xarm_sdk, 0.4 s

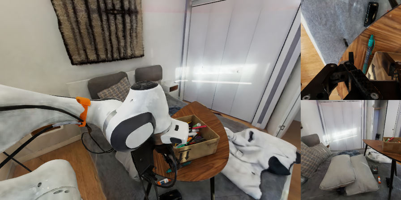R 307 -156 87, 19 -15 -97, 51 86 -3, 45. Camera 22 -278 519, 72 52 -45, 58 -82 -2
arm.set_servo_cartesian([307.5, -156.3, 87.4, -178.0, 13.8, 149.8])
arm.set_gripper_position(464)

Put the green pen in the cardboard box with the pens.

arm.set_servo_cartesian([305.9, -161.7, 84.0, -179.9, 16.1, 146.3])
arm.set_gripper_position(466)
